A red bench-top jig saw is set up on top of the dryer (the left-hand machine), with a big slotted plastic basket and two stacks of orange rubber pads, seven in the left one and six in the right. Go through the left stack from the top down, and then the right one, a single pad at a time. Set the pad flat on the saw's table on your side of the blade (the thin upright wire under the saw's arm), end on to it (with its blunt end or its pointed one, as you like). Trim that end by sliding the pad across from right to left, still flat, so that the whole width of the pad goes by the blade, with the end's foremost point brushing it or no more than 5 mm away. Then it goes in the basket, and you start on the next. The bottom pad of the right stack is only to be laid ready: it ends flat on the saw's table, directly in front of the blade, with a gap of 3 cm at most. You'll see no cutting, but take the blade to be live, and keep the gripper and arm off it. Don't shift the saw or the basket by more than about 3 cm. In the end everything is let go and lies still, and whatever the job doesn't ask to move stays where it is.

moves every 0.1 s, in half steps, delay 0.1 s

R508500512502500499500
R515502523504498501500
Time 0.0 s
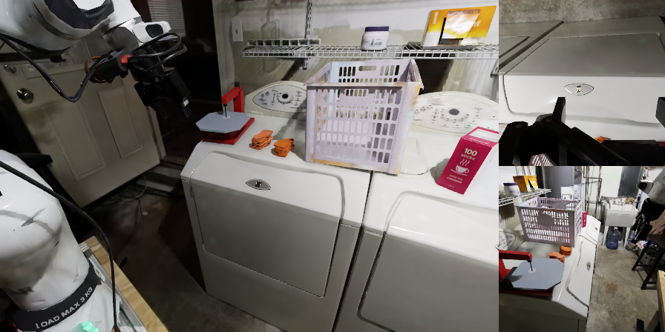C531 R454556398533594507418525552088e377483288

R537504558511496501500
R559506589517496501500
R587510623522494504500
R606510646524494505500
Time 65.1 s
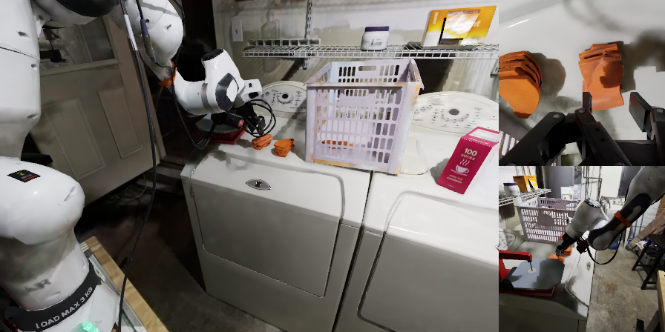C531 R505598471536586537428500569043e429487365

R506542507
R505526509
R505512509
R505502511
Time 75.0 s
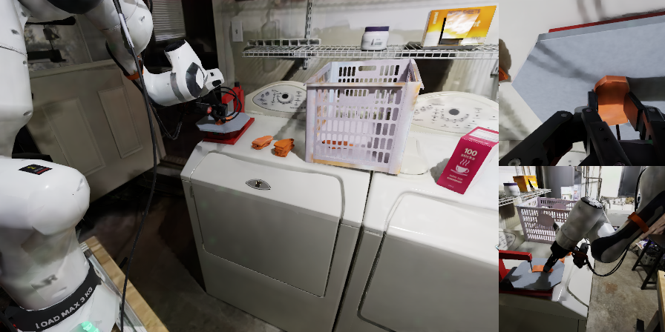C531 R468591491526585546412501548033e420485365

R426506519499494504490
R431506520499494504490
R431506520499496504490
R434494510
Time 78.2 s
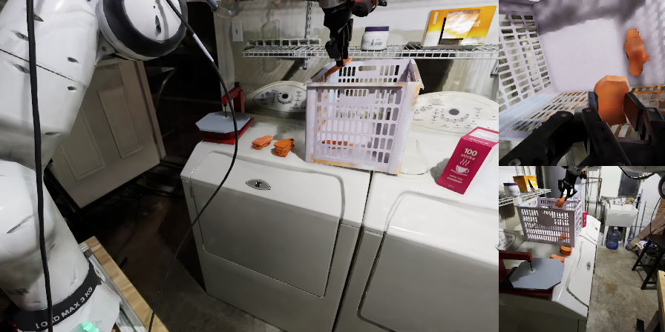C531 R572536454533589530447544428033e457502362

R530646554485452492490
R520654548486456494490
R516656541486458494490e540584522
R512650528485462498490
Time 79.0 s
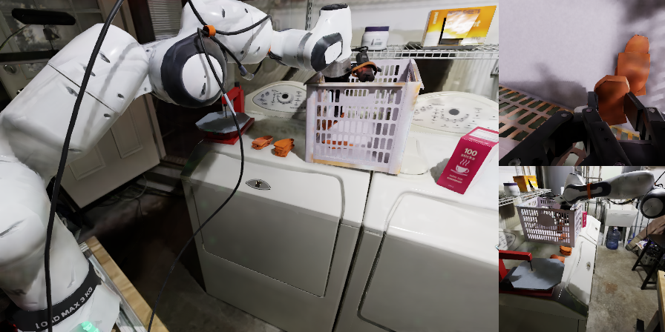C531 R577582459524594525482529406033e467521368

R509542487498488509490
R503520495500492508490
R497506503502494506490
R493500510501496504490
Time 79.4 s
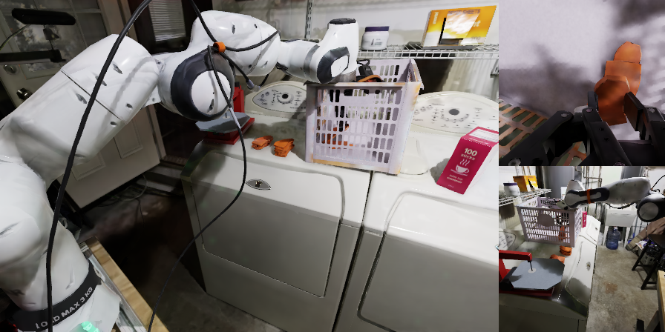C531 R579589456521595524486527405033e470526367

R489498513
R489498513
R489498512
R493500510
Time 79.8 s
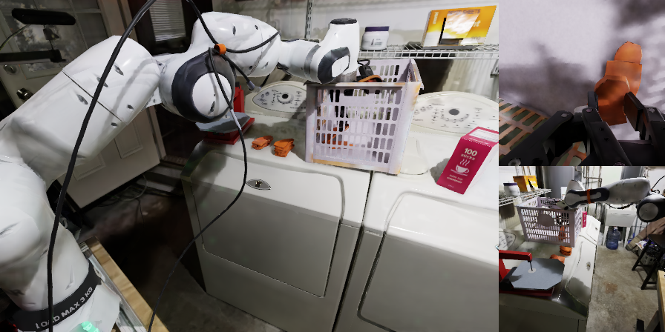C531 R579589456520595524486527405033e470527367

R496500507
R497502505
R499502504
hold
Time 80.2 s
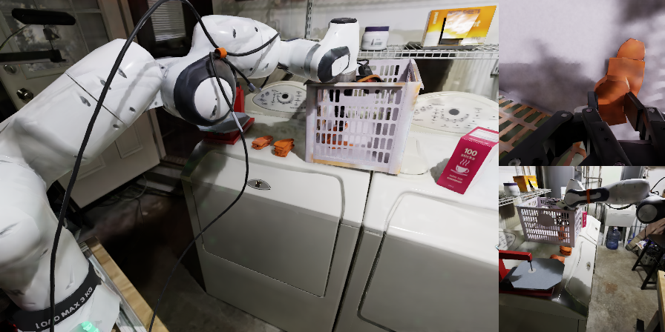C531 R578589457519595524487527405033e470528367

hold
hold
hold
hold
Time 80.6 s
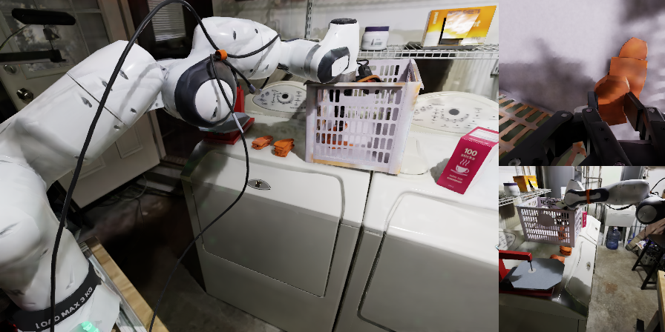C531 R578589458519595525487528405032e470529368

hold
hold
R499500498500500500530
R499500498500500500530
R499500496500500500530
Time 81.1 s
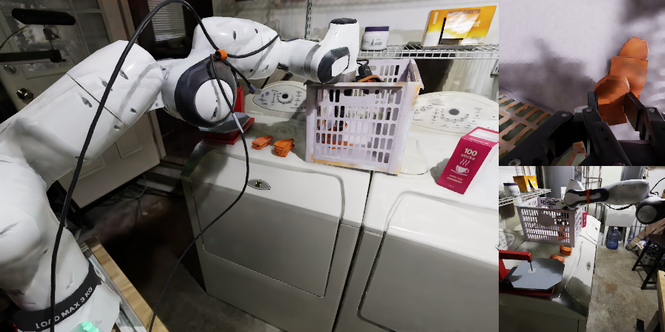C531 R578589458518595525487528405036e470529368

R499500496500500500523
R499500496500500500515
R499500496500500500506
hold
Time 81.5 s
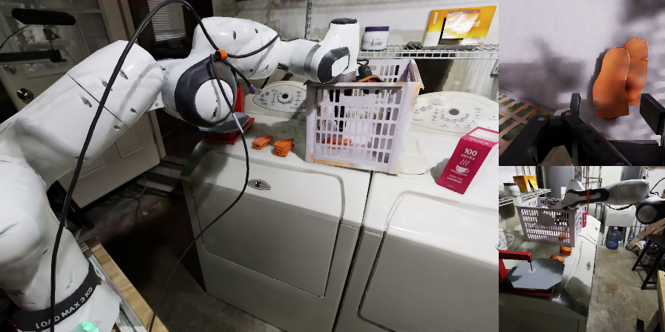C531 R578589458518595525487528405063e470529368

hold
hold
R500496500
R500496500
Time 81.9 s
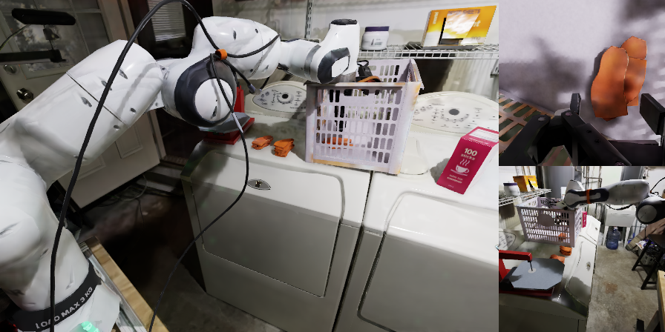C531 R578589458518595525487528405063e470529368

hold
hold
R497478511501504498500
R492456523503508495500
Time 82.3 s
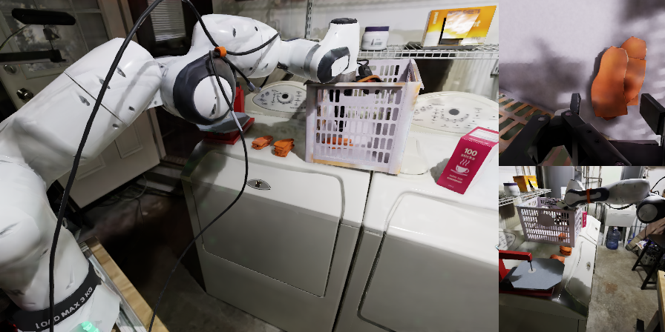C531 R578589458518595525487528405063e470527367

R487422529506516492500
R482396532509524493500
R476372524509532495500
R472360512510538499500
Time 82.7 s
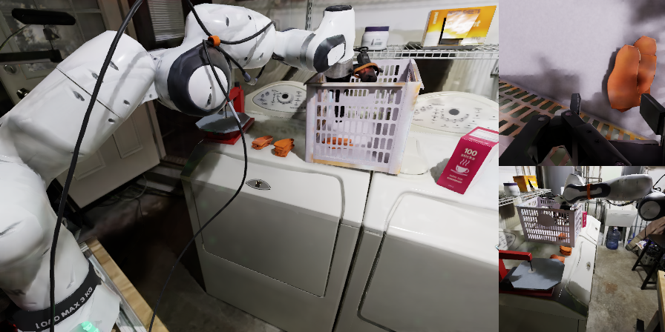C531 R577578462523593528483532407063e468523368

R466354499512544505500
R460354491511546509500
R449362483513550515500
R443370481511552518500
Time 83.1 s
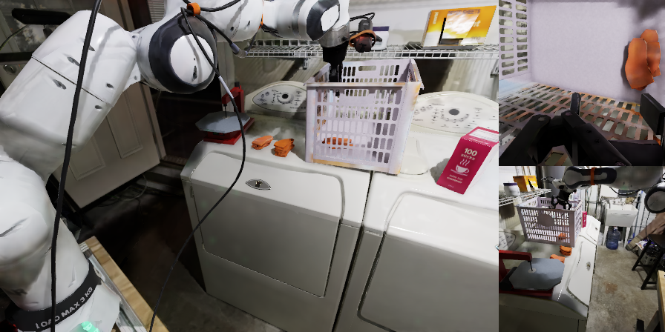C531 R573554463529591531466540415063e463514367

R431388484510554522500
R424404489512556526500
R412434496510558528500
R405458502511560530500
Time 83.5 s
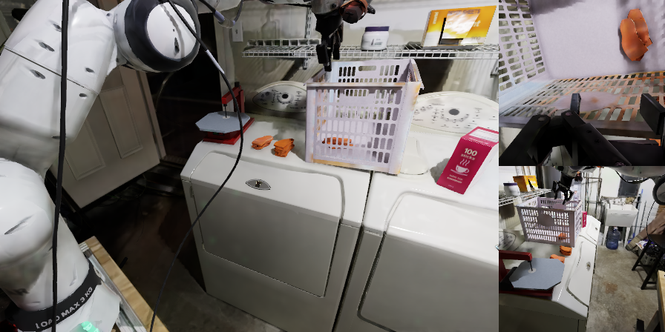C531 R565535461528591530443541429063e457505365

R394492507511562532500
R386516510512564534500
R379546512514566535500
R377566514518568532500
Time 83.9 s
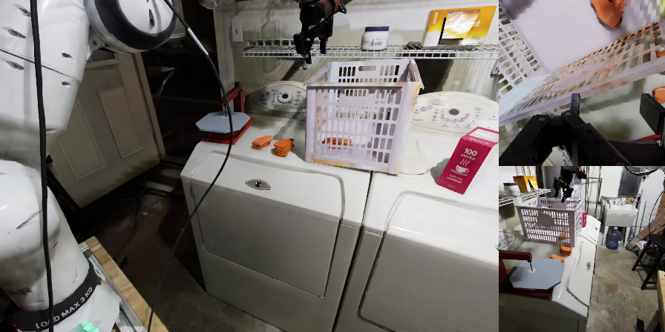C531 R551532463523593530419535452063e450497363

R378590516521568531500
R375608515521568531500
R377624512525566528500
R381634511524564526500
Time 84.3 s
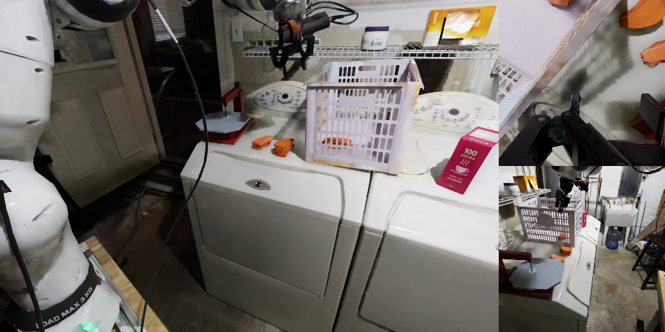C531 R535545468518593533404524485063e440488359

R389642511526562524500
R395644511527560521500
R406640512526554518500e477488494
R415636516523550516500e488500508
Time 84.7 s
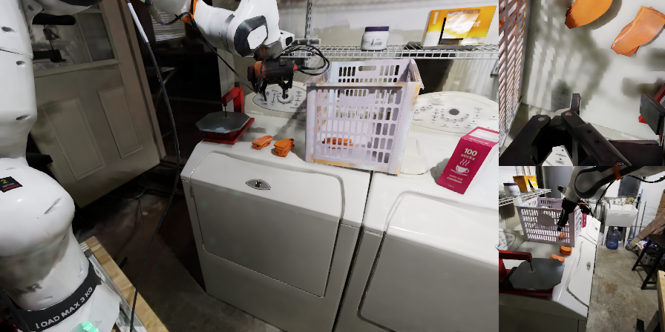C531 R520568470518590540402512517063e433483356

R428622518522542512500
R442612523520536511500
R464596527514526506500
R478586531512518505500
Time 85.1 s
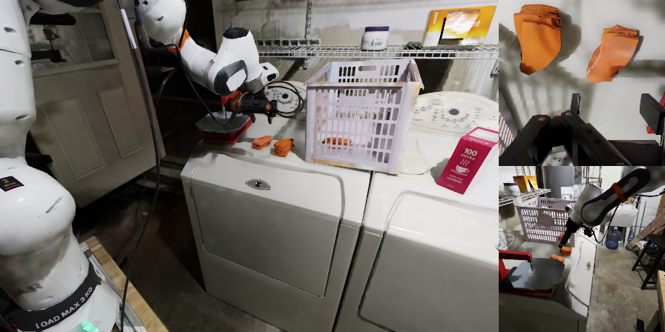C531 R509588468521587545408503538063e432483358

R490564536507510502500
R496548538506504500500
R503526539
R503512539
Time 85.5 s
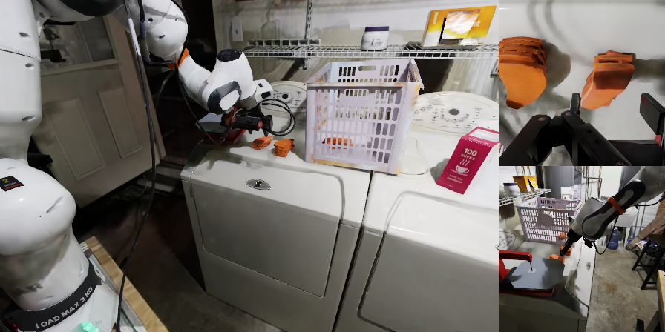C531 R506598468523586545410501544063e433486361

R503504539
R503500539
R503500539
R503500539
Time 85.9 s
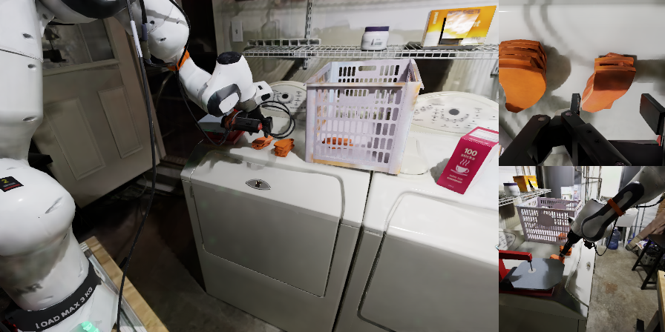C531 R506599468523586546410501544063e433486362

R504500536
R509500531
R508500521
R507500510
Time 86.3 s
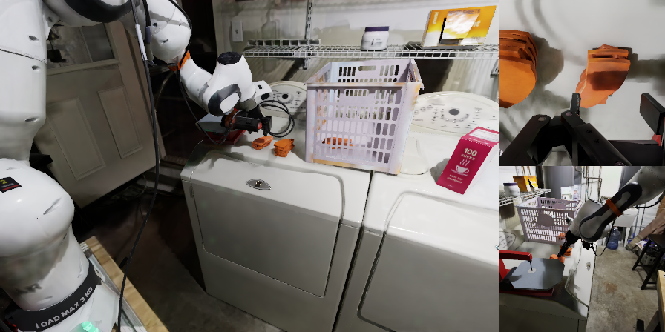C531 R506599472523585547410500543063e434488363

R503500503
hold
R497498497
R496498495
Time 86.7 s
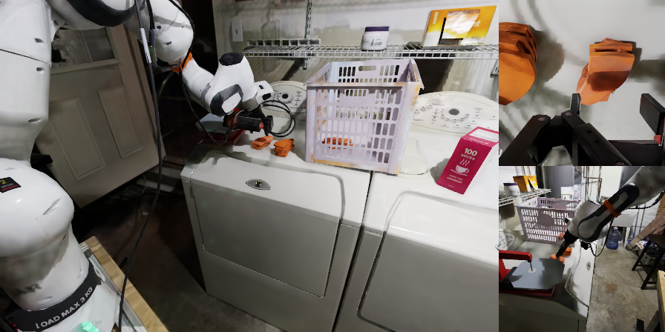C531 R507599473523585547410500543063e435489364

R496498495
R496498495
R496498495
R496498495
R496498495
R496498495
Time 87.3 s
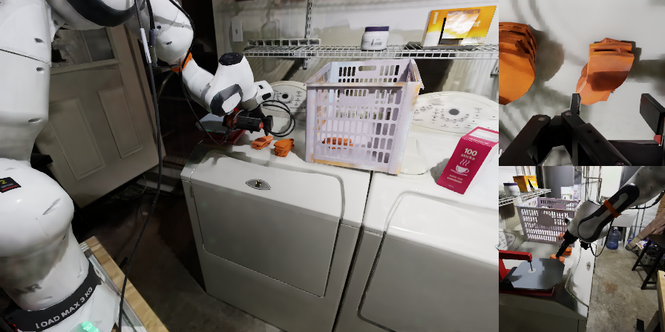C531 R507599473523585547410500543063e435489364

R496512495
R496528495
R498542494
R499554498
R504544501
R505530503
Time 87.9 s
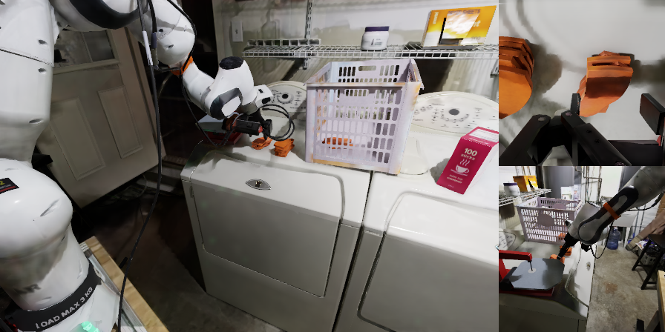C531 R506603472522586546410499544063e436490365

R507516504
R506506507
R506504507
R506504507
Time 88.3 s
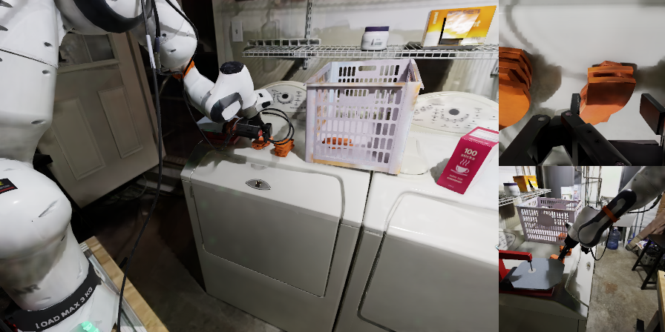C531 R506606472522586546410499544063e437491365

R505506505
R505506503
R503506503
R503502503
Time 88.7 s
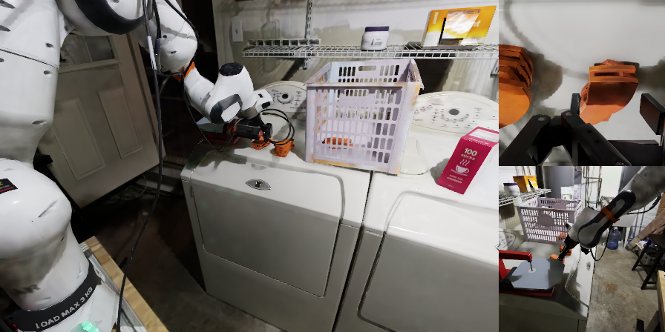C531 R507606472523585547410500543063e437491366

hold
R501498504
R501498504
hold
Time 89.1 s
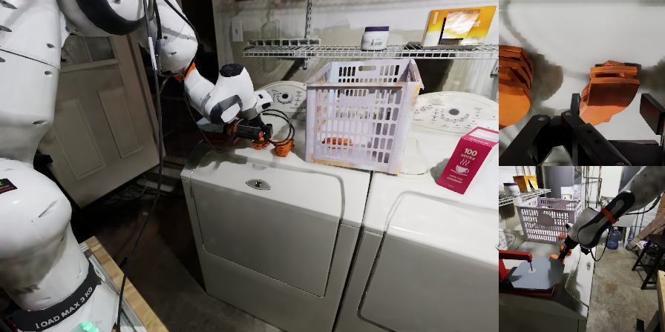C531 R507606472523585547410500543063e437491366

hold
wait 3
R499500498499500502494
R499500498499500502494
hold
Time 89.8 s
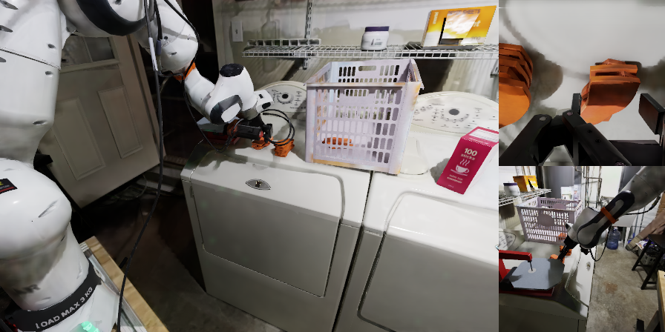C531 R507606473523585547410500543059e437492366

hold
hold
hold
hold
